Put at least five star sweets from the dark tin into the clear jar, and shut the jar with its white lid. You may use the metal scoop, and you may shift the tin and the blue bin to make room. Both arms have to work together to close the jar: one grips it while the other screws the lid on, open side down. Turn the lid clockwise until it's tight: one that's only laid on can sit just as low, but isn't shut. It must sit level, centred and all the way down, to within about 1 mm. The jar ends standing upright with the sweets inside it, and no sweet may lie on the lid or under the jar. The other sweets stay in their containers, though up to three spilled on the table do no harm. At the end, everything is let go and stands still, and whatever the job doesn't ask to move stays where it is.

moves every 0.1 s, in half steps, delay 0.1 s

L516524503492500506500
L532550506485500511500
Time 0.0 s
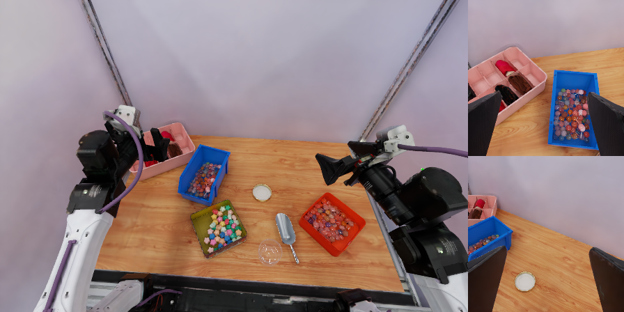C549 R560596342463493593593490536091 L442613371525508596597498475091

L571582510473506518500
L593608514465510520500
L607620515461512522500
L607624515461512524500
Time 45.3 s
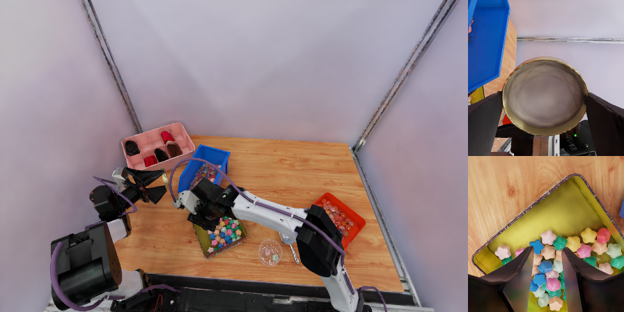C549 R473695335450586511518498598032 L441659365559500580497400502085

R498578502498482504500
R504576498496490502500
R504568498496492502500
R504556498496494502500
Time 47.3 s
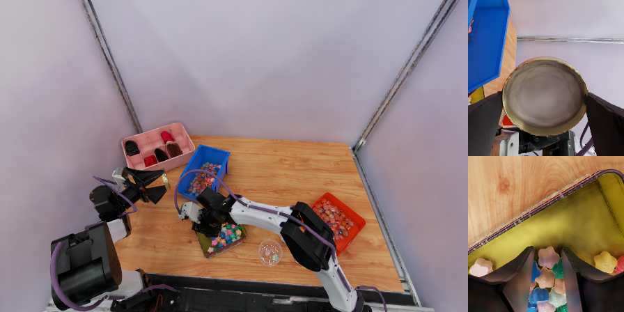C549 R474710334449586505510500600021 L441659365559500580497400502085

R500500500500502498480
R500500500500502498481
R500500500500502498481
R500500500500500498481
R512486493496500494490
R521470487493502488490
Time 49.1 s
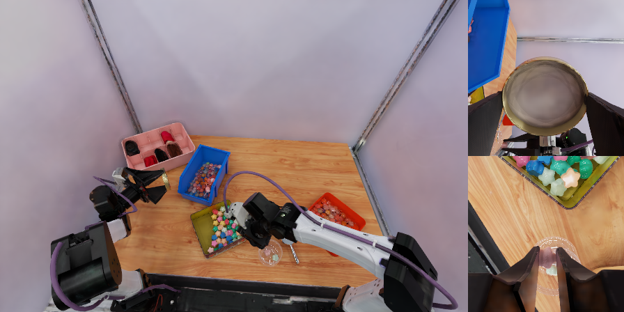C549 R521690316462590520550502587020 L441659365559500580497400502085

R558554494510524507490
R524572504508514505490
R505562510506508504490
R502550508504506504490
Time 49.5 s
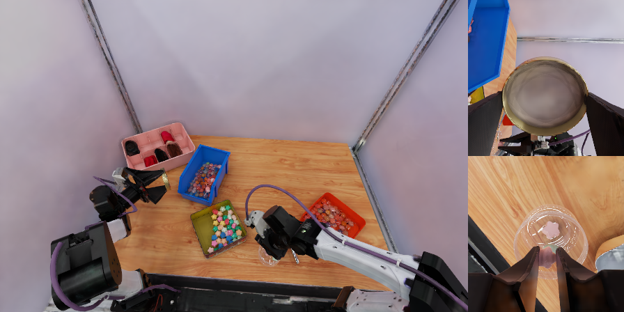C549 R530701313464591523557501582020 L441659365559500580497400502085

R500524508504506504490
R497508510506504506490
R495498512506504506490
R497498510506504504490
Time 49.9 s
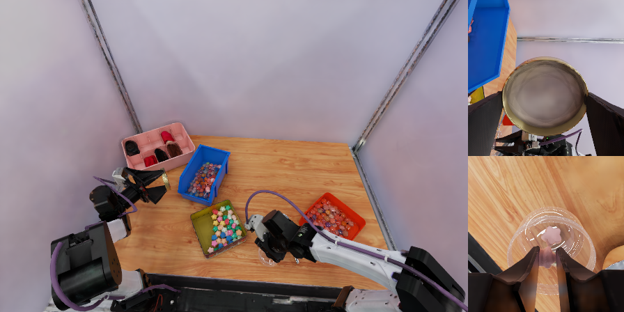C549 R530704313464590524557501582020 L441659365559500580497400502085

R500500508504504502490
R502500506504504502490
R502500506
R502500504
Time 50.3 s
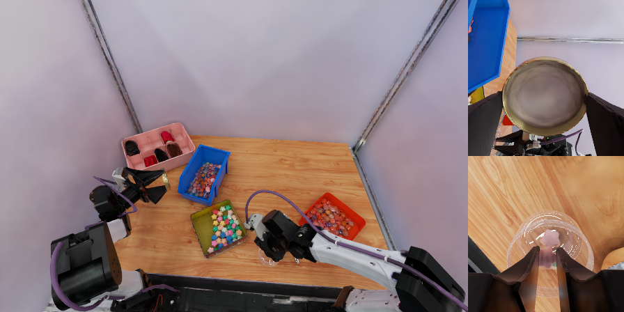C549 R530705313464590525557500582020 L441659365559500580497400502085

R500496504
R500494504
R500496502
R500496502
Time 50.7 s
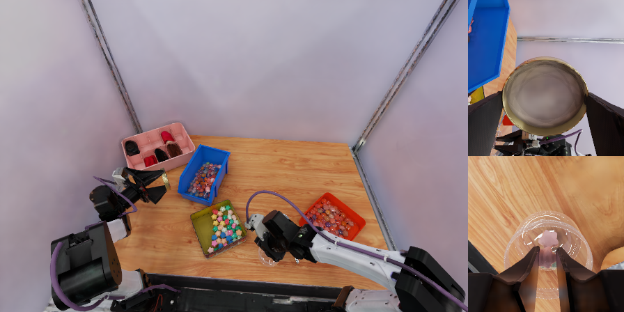C549 R530705314464590526558500581020 L441659365559500580497400502085

R500496500
hold
hold
hold
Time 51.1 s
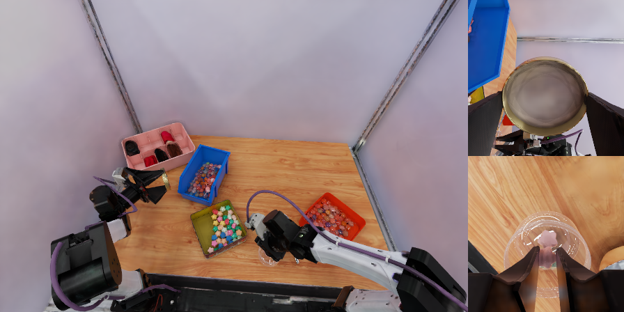C549 R530704314464589527558500581020 L441659365559500580497400502085

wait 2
R500502498498500500514
R500502498498500500513
R500502498498500500512
hold
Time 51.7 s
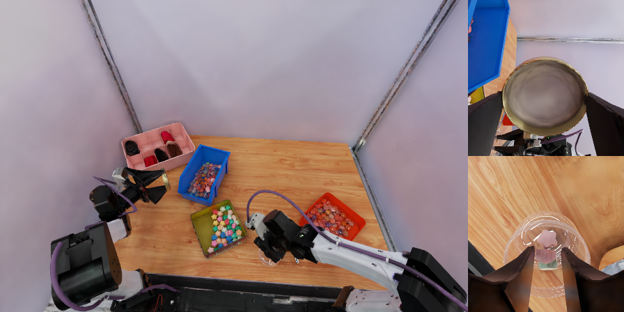C549 R530704314464589527558500581032 L441659365559500580497400502085

hold
hold
hold
R511476489496502494500
R523450481489504489500
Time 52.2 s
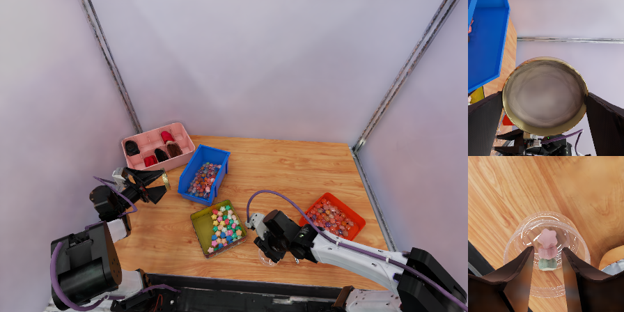C549 R530704314464589526559500581032 L441659365559500580497400502085

R494412506496514494500
R454378541504522504500
R409402576510534507500
R385446589510540505500
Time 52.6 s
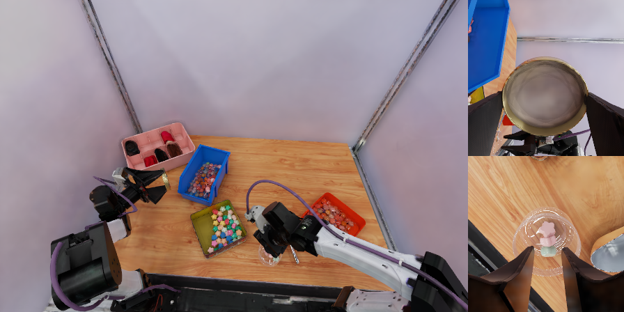C549 R526689319464588530566501576032 L441659365559500580497400502085

R379494584502542500500
R381510580502542498500
R377496588506544500500
R375486588508544501500
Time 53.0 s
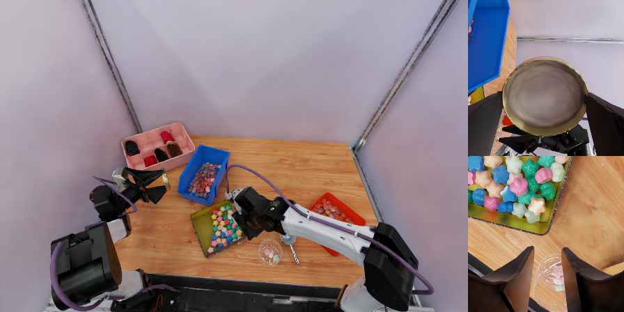C549 R507692332472590535578500562032 L441659365559500580497400502085

R375488586508544500500
R383494579506542498500
R392494571506532498500
R400492560508524501500
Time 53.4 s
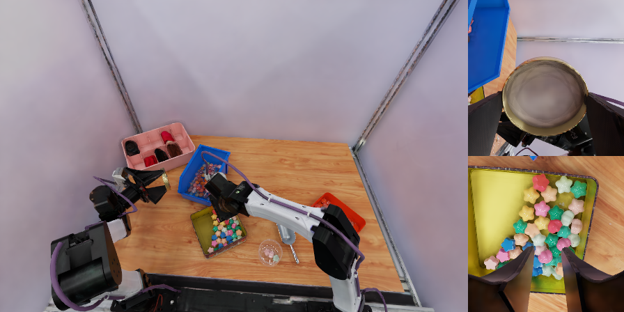C549 R486691347477588542589501546032 L441659365559500580497400502085

R440490532506514500500
R473490510506508498500
R496492492504504494500
R498490492504502494500
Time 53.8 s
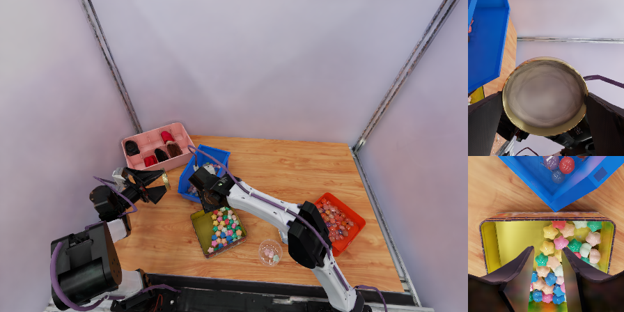C549 R479692352478587545591502541032 L441659365559500580497400502085

R494488494
R492488497
R490490497
R496498498
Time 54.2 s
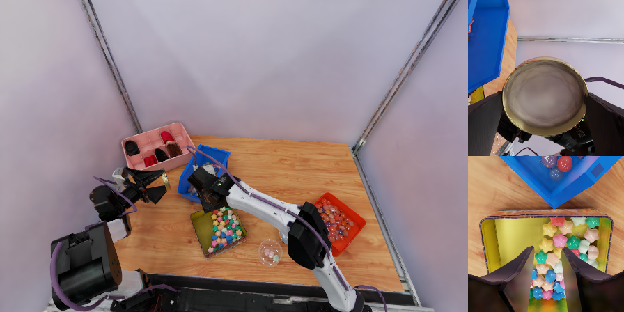C549 R478690352479586546591500541032 L441659365559500580497400502085

R500504500
R502506502
R502502502
hold
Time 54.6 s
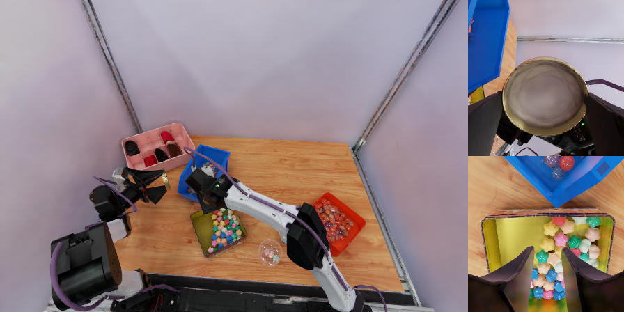C549 R479691351481587546591498541032 L441659365559500580497400502085

R500496502
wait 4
R504502500500518504500
R510508497502534504500
R515518489502550504500
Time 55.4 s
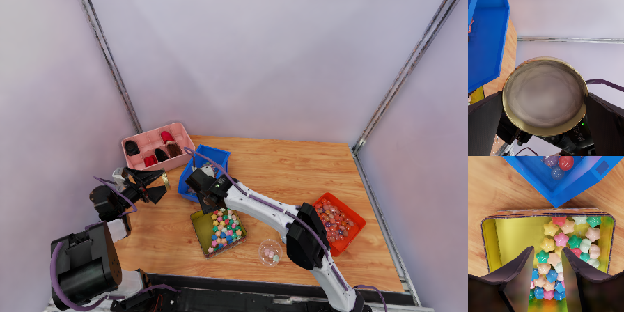C549 R479691351481586547592499538032 L441659365559500580497400502085

R521528477500558500500
R518536469500558500500
R516546465498556498500
R512568473498542496500
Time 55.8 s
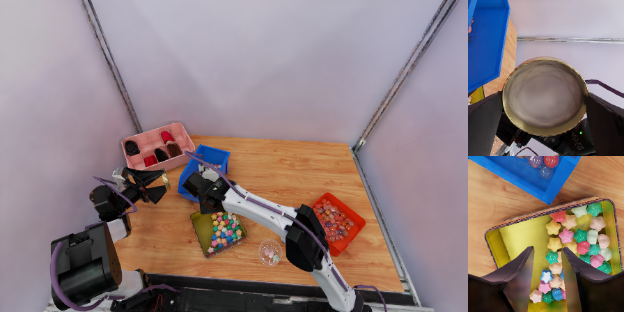C549 R479691350491585553599504511032 L441659365559500580497400502085

R511590479498530494500
R513590485498516492500
R513582489498506492500
R508566494
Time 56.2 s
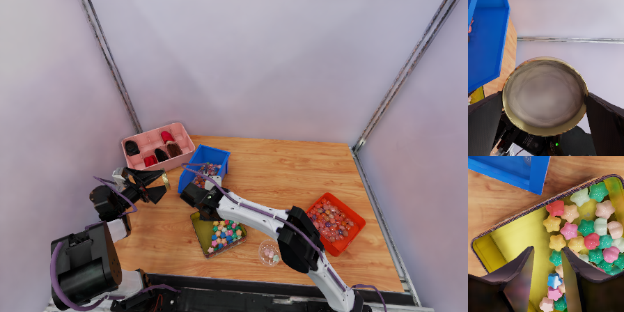C549 R480700347498586552600502500032 L441659365559500580497400502085

R504556496
R508552494500500494500
R511552491500500492500
R511544491498500492500
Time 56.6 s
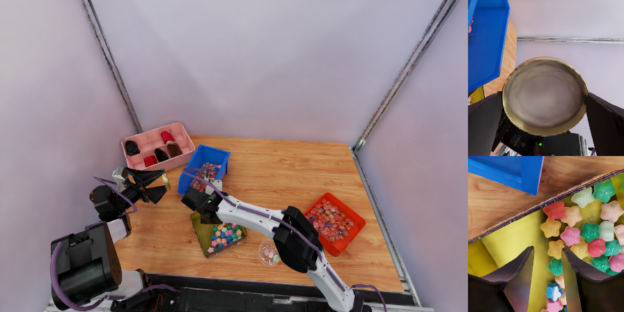C549 R480705347498586552600502500032 L441659365559500580497400502085

R513536491500500492500
R509528491500500494500
R509524491500500494500
R509524489498500494500
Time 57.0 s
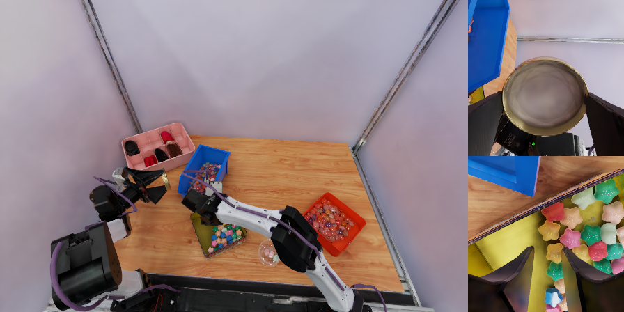C549 R480707347499586551600502500032 L441659365559500580497400502085

R509524489498500494500
R509522489498500494500
R507520490
R503514490
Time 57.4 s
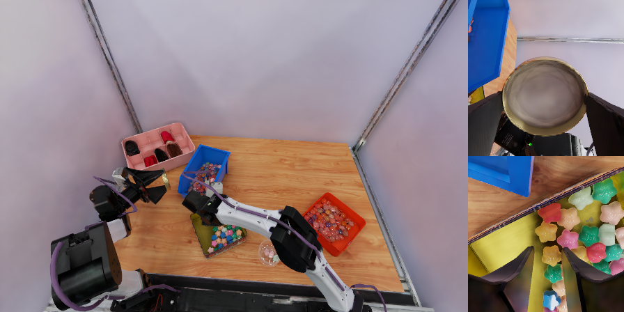C549 R481710346501586551600499499032 L441659365559500580497400502085

R500504496
R500494500
R500496502
R500496502
R500496502
R500496502
R500496502
R500496502
R500496502
R500496500
R500496502500500500468
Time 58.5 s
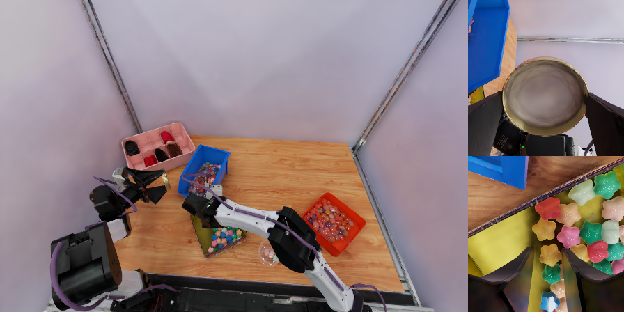C549 R481711346501586551600499499032 L441659365559500580497400502085

R500496500500500500468
R500496500500500500480
R500496502500500500481
R500496502500500500481
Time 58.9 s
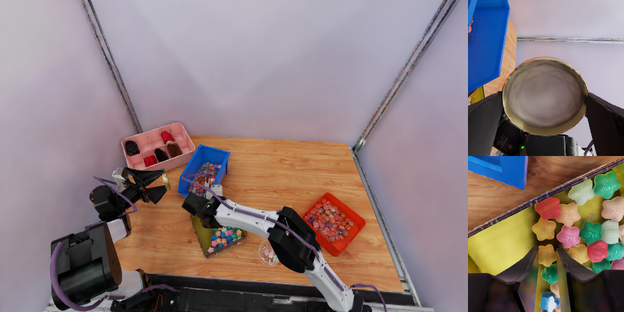C549 R482711346502586551600498499021 L441659365559500580497400502085

R512480493498500496490
R521464487493500490490
R511414491496496494490
R496364500500492502490
R513360487505474510490
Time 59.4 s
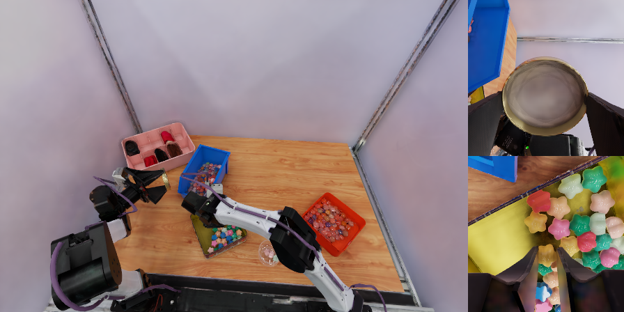C549 R482704345504587549600495500021 L441659365559500580497400502085

R542374469505458514490
R594414438500446508490
R608442427501438510490
R618470429500436508490
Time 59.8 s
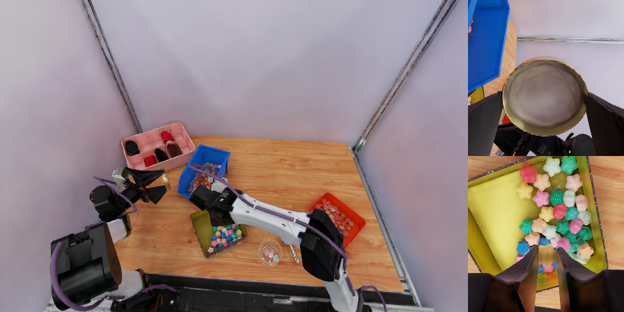C549 R495690335493588547598497520021 L441659365559500580497400502085

R624490426498436504490
R616492431500436506490
R612490431501436510490
R593512446505446512490
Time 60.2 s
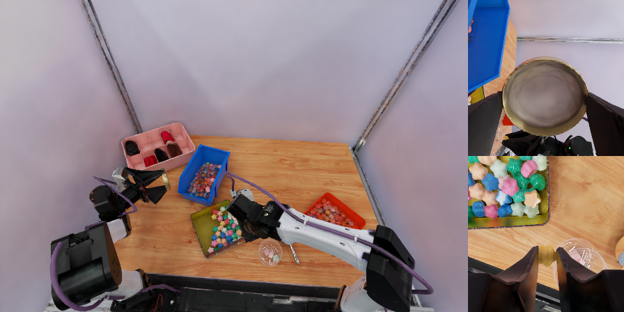C549 R518689322483590540589497545021 L441659365559500580497400502085

R576538459507456514490
R539568480507472512490
R512584495504486508490
R494572502502492506490
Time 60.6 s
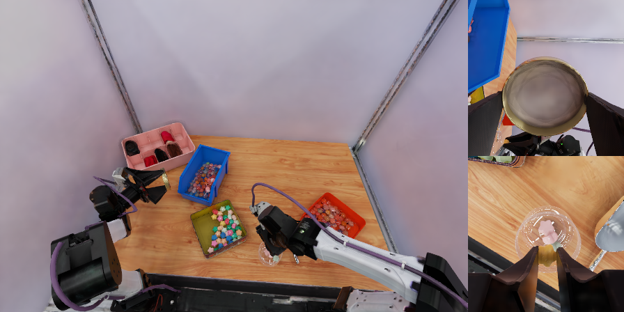C549 R531697315476590536582499557021 L441659365559500580497400502085

R492558504502494506490
R492536504502496506490
R492520504502496506490
R490510507504496506490
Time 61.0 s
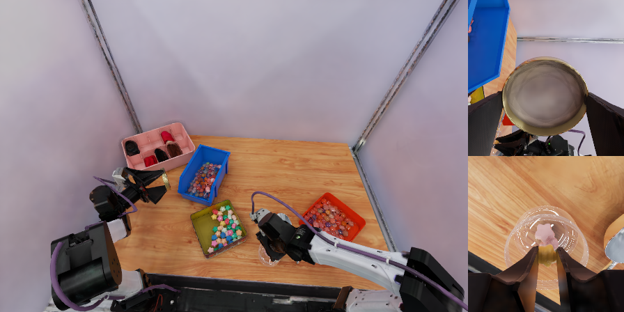C549 R531703314476591535582499558021 L441659365559500580497400502085

R492510504502496506490
R494510504502496506490
R496510502
R498510502
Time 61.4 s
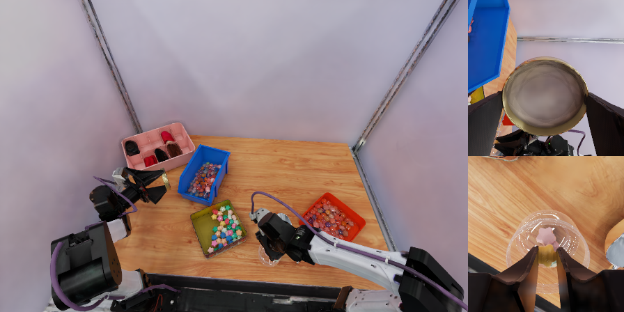C549 R531703315475590536581500558021 L441659365559500580497400502085

R498504502
R496502502
hold
hold
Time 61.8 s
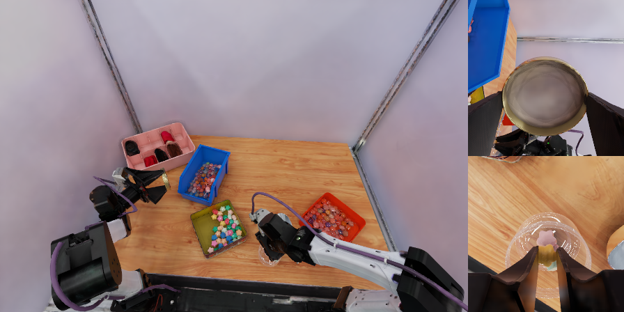C549 R530704315473589536581501559021 L441659365559500580497400502085

hold
R504502498
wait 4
R502500500500502498514
R502500500500500498513
R502500500500500498512
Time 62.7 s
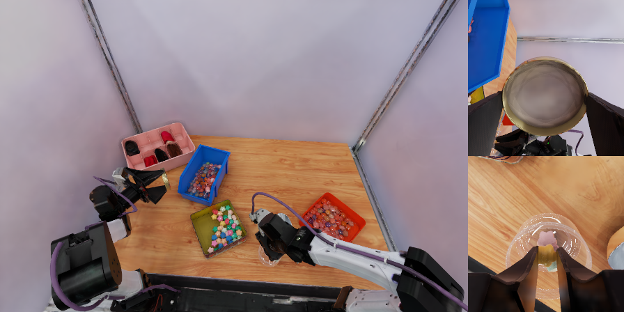C549 R530704315473589536581501559032 L441659365559500580497400502085

hold
hold
hold
hold
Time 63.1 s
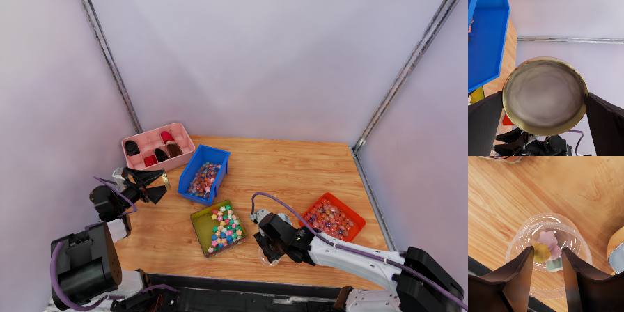C549 R530704315473589536581500559032 L441659365559500580497400502085

R509470491496500494500
R519442481491498491500
R476406503498484496500
R428378533506470508500
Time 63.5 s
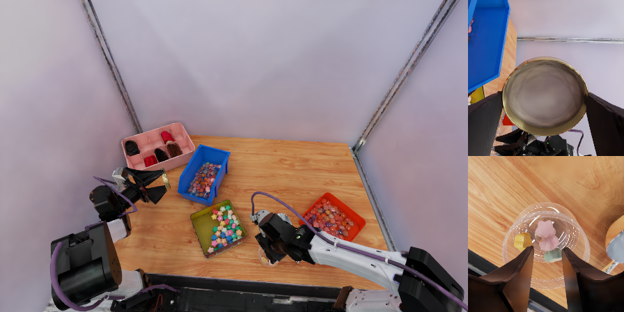C549 R532700313477592532580499560032 L441659365559500580497400502085

R375406558509452513500
R350450564507442514500
R343494554502434506500
R341504550500432506500
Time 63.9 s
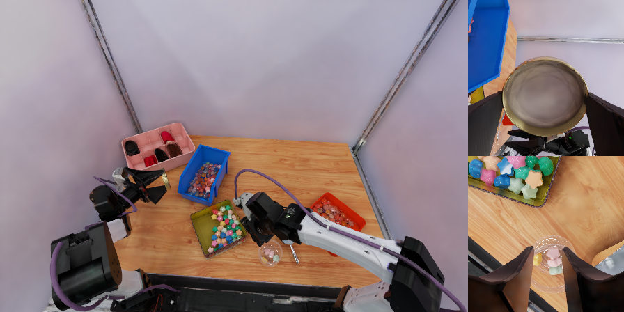C549 R517690324468590531569499572032 L441659365559500580497400502085

R331488557503432512500
R329478561505434516500
R349476554505446514500
R368480542505456514500
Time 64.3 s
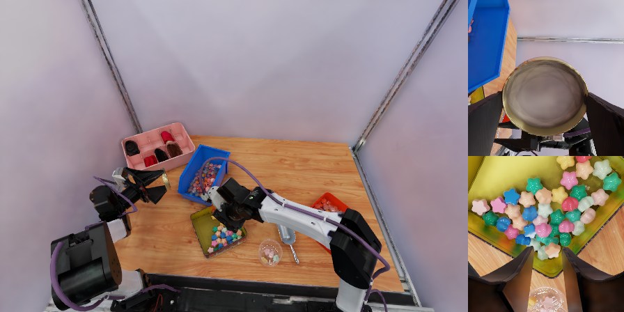C549 R490692337458588521544500590032 L441659365559500580497400502084

R417482515503470510500
R452482497500480508500
R477482483498488504500
R479480485498490506500
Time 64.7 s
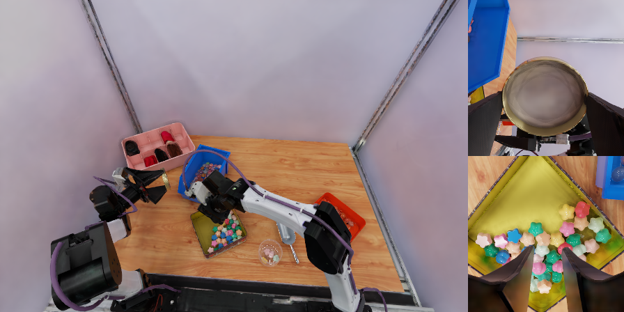C549 R483693341456588517535499594032 L441659365559500580497400502084

R475478488500492508500
R475480488500492508500
R477482489500494508500
R484484495500496506500
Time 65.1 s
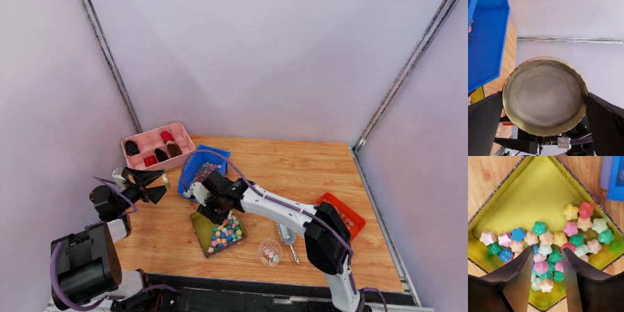C549 R481691339454587516533500595032 L441659365559500580497400502084

R492490500
R498494504
hold
hold
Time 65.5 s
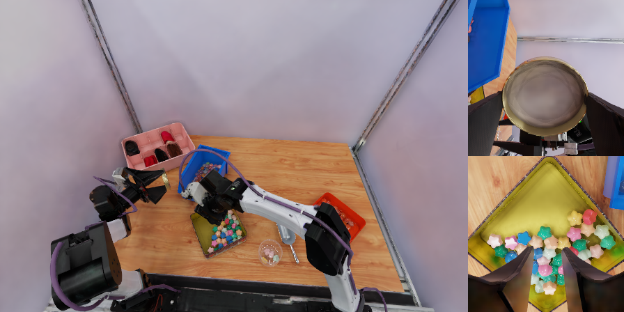C549 R479690339452586515532501595032 L441659365559500580497400502084

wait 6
R494522506504500504500
R487542511506500508500
R489570509506500506500
R498590502
R500584500502500500500
R502578498
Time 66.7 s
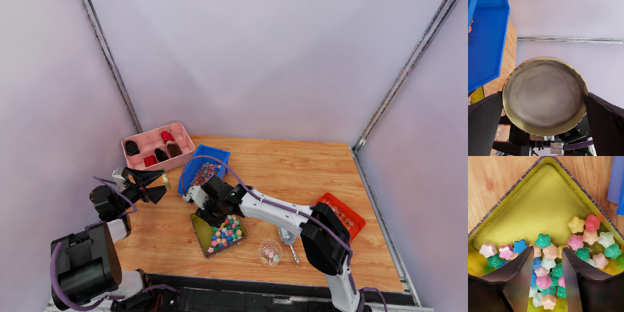C549 R479699339450585516532500595032 L441659365559500580497400502084

R500564500500500498500
R502556498
R504552496
R509552491498500496500
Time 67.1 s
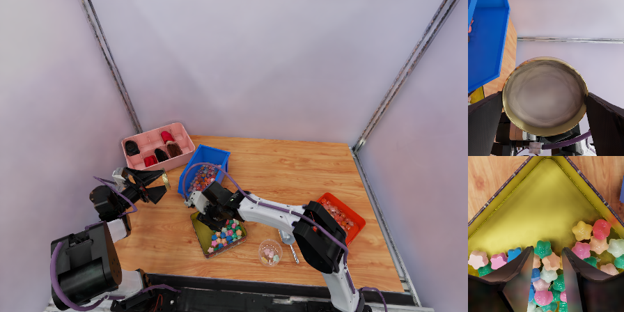C549 R479704339450585516532500595032 L441659365559500580497400502084

R510544493
R506534496
R506528496
R506524496
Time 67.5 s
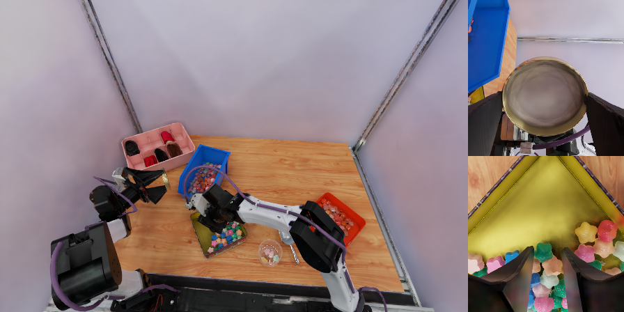C549 R479707339451586516532500595032 L441659365559500580497400502084

R506524494
R508526494
R508524494
R506518496
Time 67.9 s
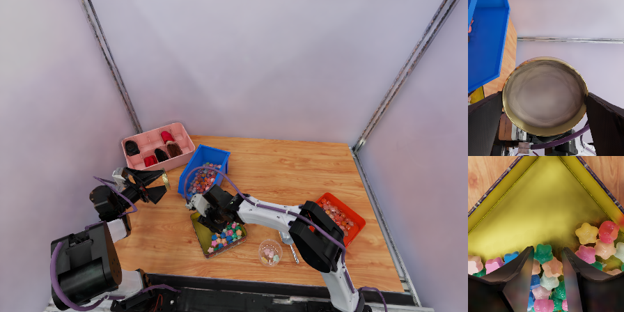C549 R480710338451586516532501595032 L441659365559500580497400502084

R502508498
hold
hold
hold
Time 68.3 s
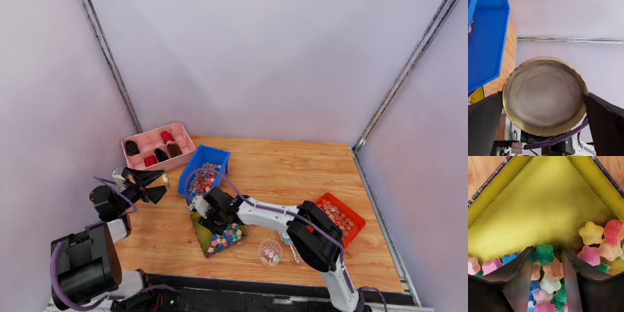C549 R480711338452586515532501595032 L441659365559500580497400502084

hold
R500498500500500498468
R500498500500500498468
R500498500500500498480
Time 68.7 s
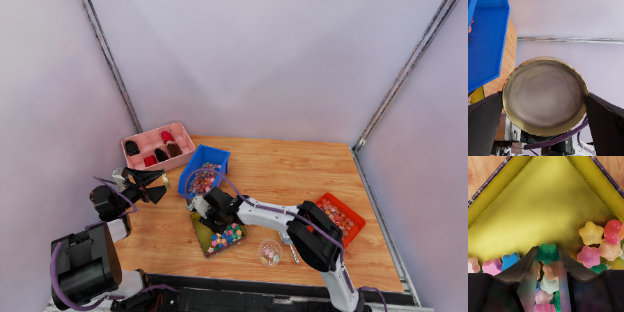C549 R480711338452586515532501595021 L441659365559500580497400502084

R500498500500500498481
R500498498500500498481
R500498498500500500481
R509484491496500494490
R519472483493500490490
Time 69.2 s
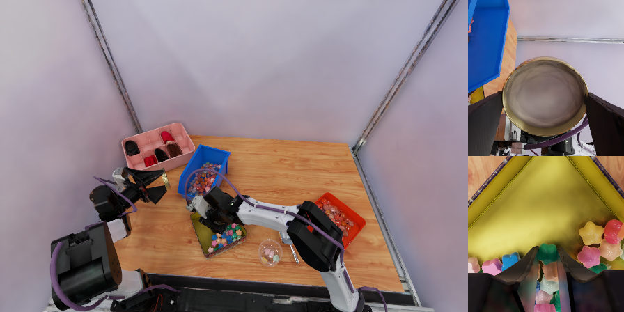C549 R480711338452586515532501595021 L441659365559500580497400502084

R517422485493500490490
R509374491
R531354488504506504490
R559352478509512509490
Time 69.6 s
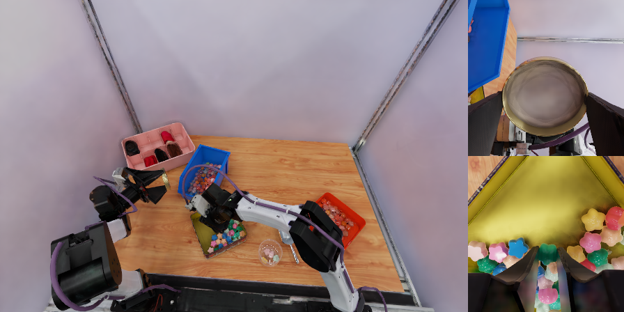C549 R482703337457589513532502595021 L441659365559500580497400502084

R605392453506516508490
R633434444502522504490
R648476437498524498490
R653494440496526496490
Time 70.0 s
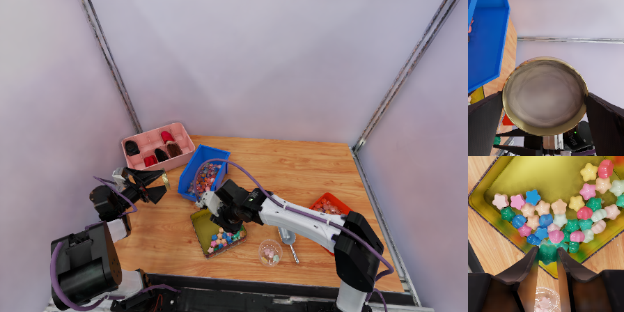C549 R499690326457589516536501593021 L441659365559500580497400502084

R645490449500526500490
R637482453504526504490
R614506463506524508490
R595536474506522508490
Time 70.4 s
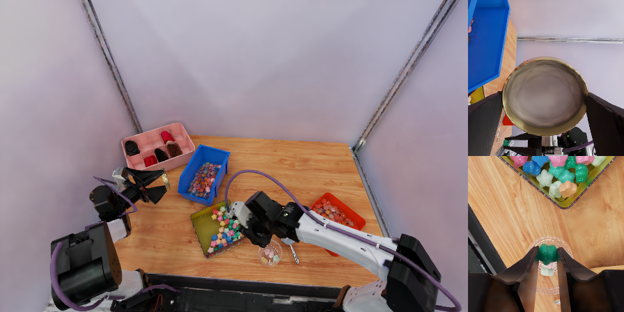C549 R521689317460589520544500590021 L441659365559500580497400502084

R557566486504516506490
R526578500502512506490
R504562508502508506490
R501550510502508504490
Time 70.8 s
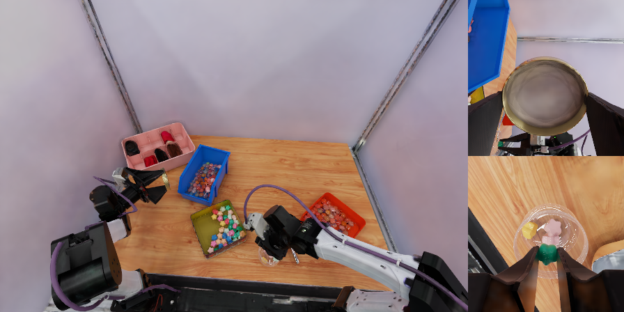C549 R530701312463591520548500588021 L441659365559500580497400502084

R501528510502508504490
R501514510502508506490
R499504510502508506490
R499502510502508506490
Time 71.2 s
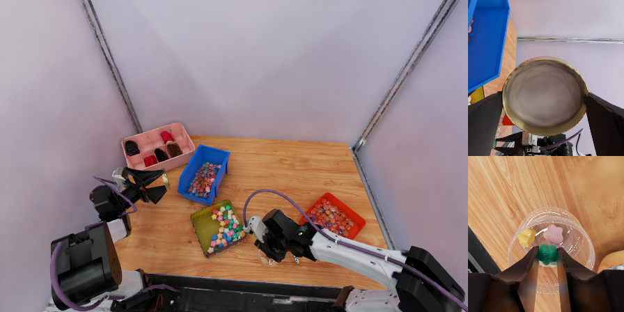C549 R530704313463590521548500588021 L441659365559500580497400502084

R502502508500508504490
R502502506500508504490
R502502504500506504490
hold
